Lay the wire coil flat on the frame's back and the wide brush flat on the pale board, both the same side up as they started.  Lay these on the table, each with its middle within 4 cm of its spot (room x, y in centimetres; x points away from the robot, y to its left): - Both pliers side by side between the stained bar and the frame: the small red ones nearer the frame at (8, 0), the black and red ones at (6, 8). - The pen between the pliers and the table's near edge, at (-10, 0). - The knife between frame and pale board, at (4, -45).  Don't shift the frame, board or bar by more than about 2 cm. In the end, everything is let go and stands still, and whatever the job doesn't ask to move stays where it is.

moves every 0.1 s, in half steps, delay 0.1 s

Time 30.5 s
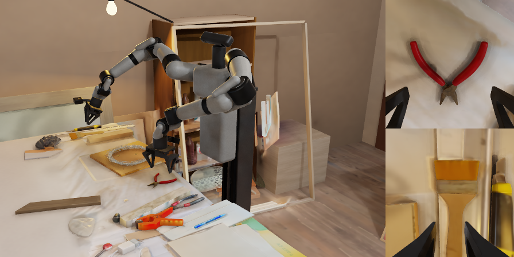C520 R370685773458590489456490589029e458592785 L471691647501600500583499445088e544599612

L497496498
L497496498
L498496496
L500496497
hold
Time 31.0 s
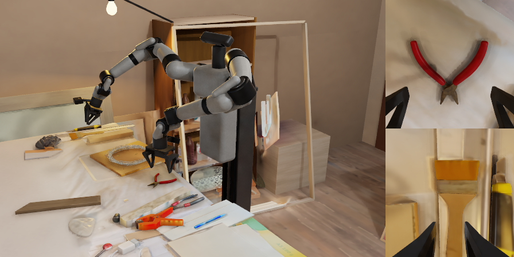C520 R370685773458590489456490589029e458592785 L471691647501600500583499444088e544599612

L502514501500496500500
L502532504500494500500
L503544502500492500500
L509550509
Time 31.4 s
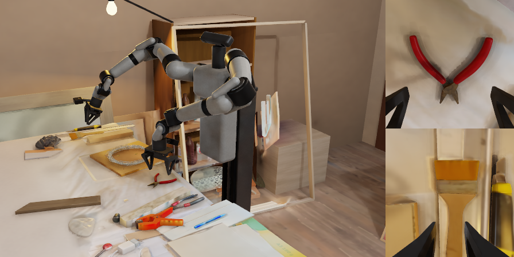C520 R370685773458590489456490589029e458592785 L470694646499600499585500447088e543601612

L506538505
L503528502
L503520502
L505518504
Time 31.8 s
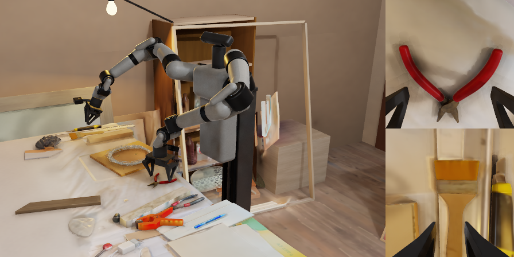C520 R370685773458590489456490589029e458592785 L470700647499600500585500447088e541605612

L505514504
L505510504
L503506502500500497460
L505506504500500497460
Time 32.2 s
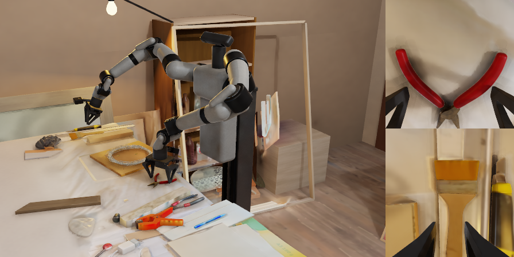C520 R370685773458590489456490589029e458592785 L470702647500600500585500447082e541606612

L506504502501500498460
L508504503501498498460
L506502502500498500461
L505502504501500498469
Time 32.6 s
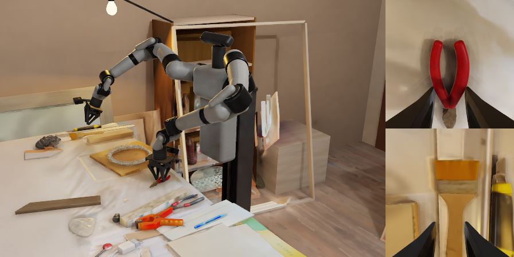C520 R370685773458590489456490589029e458592785 L470702647500600500585500447032e541606612

L506502502501500498469
L505502504501500498469
L505502504
L505502504
L505502504
L503502502
L503502502
L503500502
L504500501
L504502501
L504486501
L503472502
L486442495500504500490
L462414485498508503490
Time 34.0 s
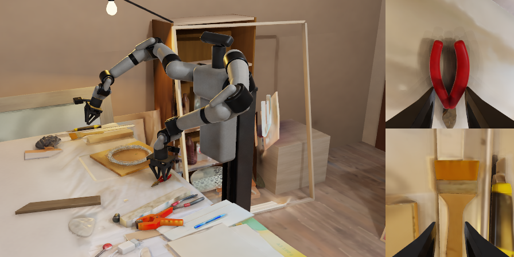C520 R370685773458590489456490589029e458592785 L472701649501600502585500447032e540606612

L408430463495518504490
L371464449495528504490
L358492447496528502490
L365496464500534500490
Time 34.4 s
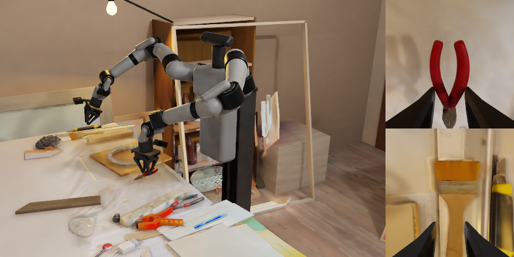C520 R369685773458590489456490589029e458592785 L454692640500600500577500437032e532605614

L393508477500526500490
L418520483499518502490
L461530499498512499490
L482532502
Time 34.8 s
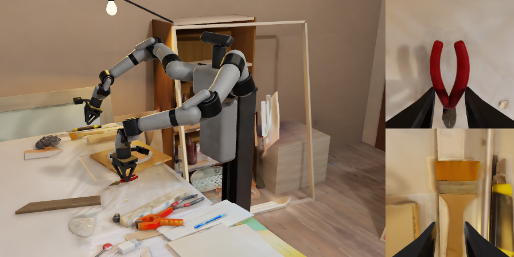C520 R369685773458590489456490589029e458592785 L436697634501600500566499425032e516614620

L489516505
L490508497
L490498497
L490496497
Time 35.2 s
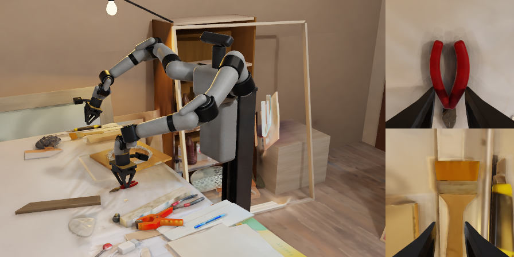C520 R369685773458590489456490589029e458592785 L436702634502600499565498424032e513618622

L492496497500500503514
L492494497500500503514
L494494498500500503513
L494490495
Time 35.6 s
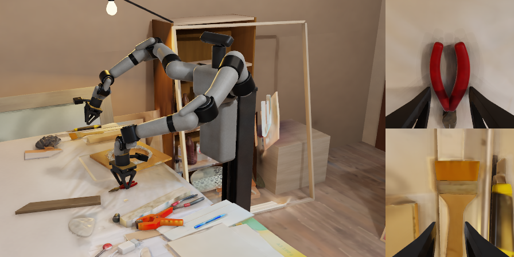C520 R369685773458590489456490589029e458592785 L436703635502600500565498424042e513618622

L492488494
L491488496
L492488497
L495492496
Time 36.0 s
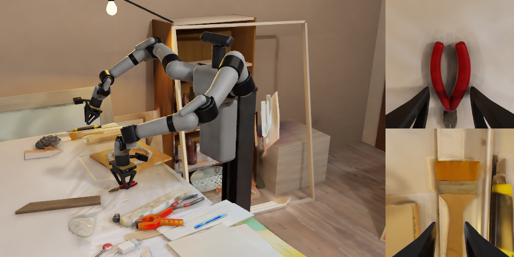C520 R369685773458590489456490589029e458592785 L435703635501600500565499424044e513618622

L497494498
L497494498
L498496499
L500496497
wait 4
L500486500
L499474502
L500446503
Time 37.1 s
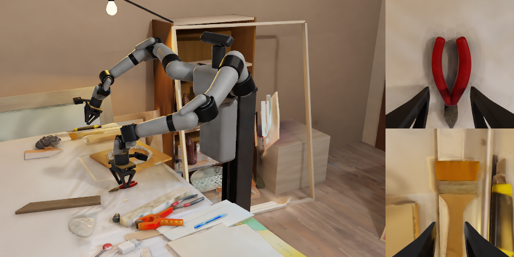C520 R369685773458590489456490589029e458592785 L434701634500600500565500424044e513617621

L502428501
L534424480
L566430464
L602462440
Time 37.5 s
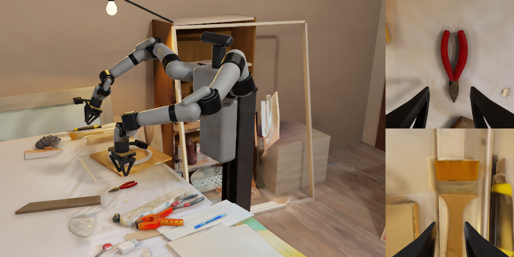C520 R369685773458590489456490589029e458592785 L437687635498600502564503423044e518610619

L619490428498498496500
L625502432
L624502437500502497500
L620498436498502499505
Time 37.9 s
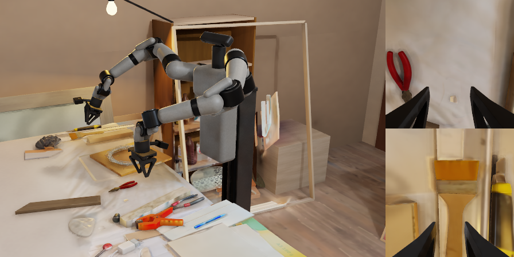C520 R369685773458590489456490589029e458592785 L459685622500600500564500423044e537601612

L620498436498500499505
L623500438
L624500441501502498500
L608512450e579490507
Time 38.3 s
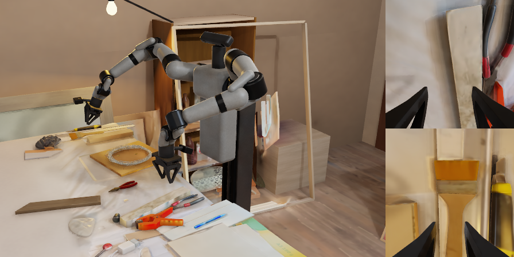C520 R369685773458590489456490589029e458592785 L482684610500600500563500422047e555595612

L594528455e563500506
L571540477
L549538491
L523522502
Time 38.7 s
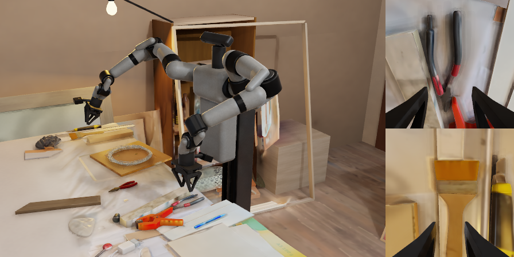C520 R369685773458590489456490589029e458592785 L498688600500600498563499422047e566593613

L511510508
L506504509
L506504509
L504504508
L505504506
L504504505
L504502505
